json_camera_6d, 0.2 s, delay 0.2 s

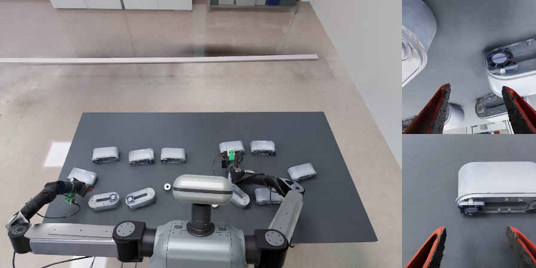R 162 148 1385, -11 -32 94, 99 -9 9, 57. L -621 285 1254, 13 20 97, -84 -49 22, 57. Camera 1303, 2 -57 -82
{"right": {"position": [0.162, 0.148, 1.385], "rotation": [-0.058, -0.944, -0.325, 0.992, -0.091, 0.087], "gripper": 0.057}, "left": {"position": [-0.621, 0.285, 1.254], "rotation": [-0.522, 0.847, -0.103, -0.842, -0.493, 0.217], "gripper": 0.057}}

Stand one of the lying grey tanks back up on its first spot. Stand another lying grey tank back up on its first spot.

{"right": {"position": [0.161, 0.141, 1.388], "rotation": [-0.063, -0.943, -0.326, 0.991, -0.098, 0.089], "gripper": 0.058}, "left": {"position": [-0.635, 0.287, 1.256], "rotation": [-0.423, 0.901, -0.098, -0.897, -0.401, 0.185], "gripper": 0.058}}
